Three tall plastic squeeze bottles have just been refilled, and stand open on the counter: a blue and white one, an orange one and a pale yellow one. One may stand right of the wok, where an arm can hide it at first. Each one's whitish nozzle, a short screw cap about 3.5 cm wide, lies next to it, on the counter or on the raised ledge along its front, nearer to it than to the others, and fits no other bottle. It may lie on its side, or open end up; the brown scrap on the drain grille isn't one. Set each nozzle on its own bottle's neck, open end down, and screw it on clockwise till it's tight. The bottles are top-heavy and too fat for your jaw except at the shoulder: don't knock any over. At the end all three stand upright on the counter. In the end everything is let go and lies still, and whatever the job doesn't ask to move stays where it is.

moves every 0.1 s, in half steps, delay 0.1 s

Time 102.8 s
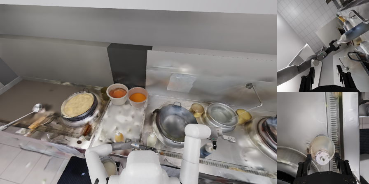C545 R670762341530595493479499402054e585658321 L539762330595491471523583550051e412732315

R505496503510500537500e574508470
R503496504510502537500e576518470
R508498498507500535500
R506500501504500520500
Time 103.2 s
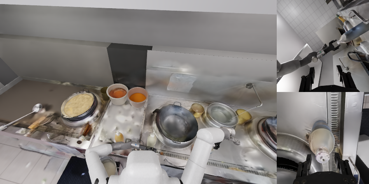C545 R669762341506600498479499402054e598659316 L539762330595491471523583550051e412732315

R505498505
R499498504
hold
hold
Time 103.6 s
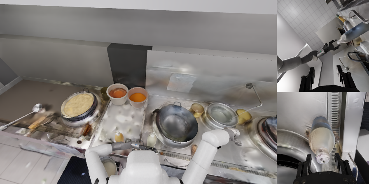C545 R670762341501600500479500402054e603660313 L539762330595491471523583550051e412732315

R498506500
R498512500
R496516501
R496512499
R498506498500500502460
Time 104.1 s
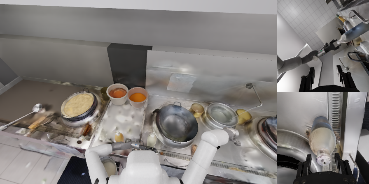C545 R670764342501600500479500402054e603661313 L539762330595491471523583550051e412732315

R500502498500500502460
R500500498500500500460
R500500500500500500470
R500500500500500500470
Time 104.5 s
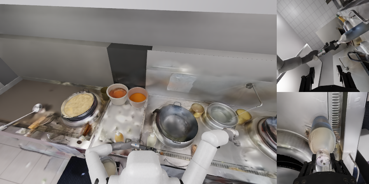C545 R670764342500600500479500402031e603661313 L539762330595491471523583550051e412732315

R500500500500500500470
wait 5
R500498500
R500494500
R500492500
R502490500
R500500500
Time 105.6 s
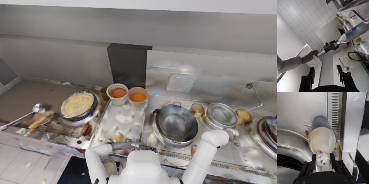C545 R669764341500600500479500402031e603661313 L539762330595491471523583550051e412732315

R500500500
hold
hold
hold
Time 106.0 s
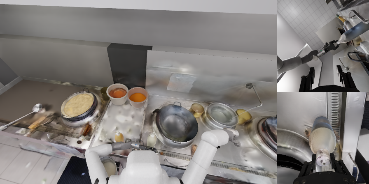C545 R669764341500600500479500402031e603661313 L539762330595491471523583550051e412732315

hold
R502498502500514500490
R502502500500528500490
R502506502500532500490
R500508500500532500490
R500508498500542500490e493512514
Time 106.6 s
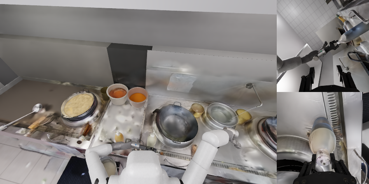C545 R670764342500600500461500408031e603661313 L539762330595491471523583550051e412732315

R497508496500554502490e489514517
R500508490496556501490
R500506492498556500490
R499506494498554500490
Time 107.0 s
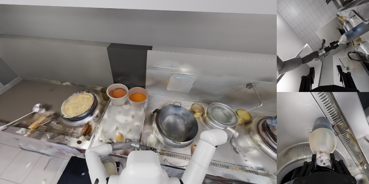C545 R670764342500600501429501430031e602662314 L539762330595491471523583550051e412732315

R496504493498554502490
R497504495498556502490
R499506494498556500490e493512514
R499508494498556500490e491516516
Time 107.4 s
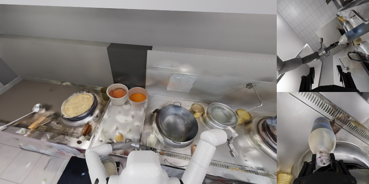C545 R670764342500600501406500465031e602662314 L539762330595491471523583550051e412732315

R500508488496556501490
R500508488498556500490
R500508490498554500490
R498508490496554503490
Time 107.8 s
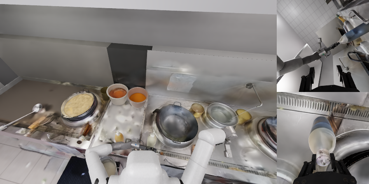C545 R670764342501600501400501506031e601663316 L539762330595491471523583550051e412732315

R496508493498556502490
R496508493498556502490
R494508493498556502490e493520514
R495508495498556502490e491522518
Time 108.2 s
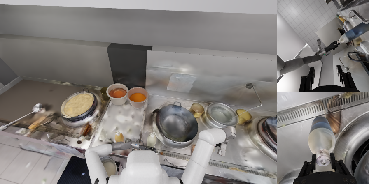C545 R670764341501600501411501546031e601665316 L539762330595491471523583550051e412732315

R495506495498554502490
R496506499500554502490
R496504499498556500490
R499504494496554501490
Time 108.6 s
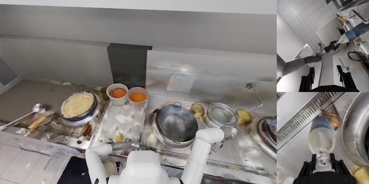C545 R669764342500600501442499582031e600669319 L539762330595491471523583550051e412732315

R502506489496554501490
R502510491498554498490
R494508493500562502490
R493508487499568504490e510490490
